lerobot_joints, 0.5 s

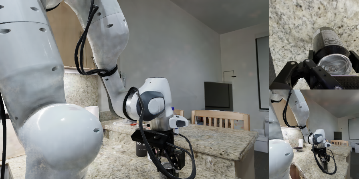R joints -2 -17 -1 -167 1 158 -1, 374 -18 -16, 14 0 -99, 2 100 0, 66. Camera -112 -338 274, 72 70 3, 70 -72 -3
{"j1.pos": -2.0, "j2.pos": -17.4, "j3.pos": -0.8, "j4.pos": -167.1, "j5.pos": 1.0, "j6.pos": 158.5, "j7.pos": -1.1, "grip.pos": 75}

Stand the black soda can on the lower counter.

{"j1.pos": -1.9, "j2.pos": -15.7, "j3.pos": -0.7, "j4.pos": -167.2, "j5.pos": 1.2, "j6.pos": 160.5, "j7.pos": -1.0, "grip.pos": 100}
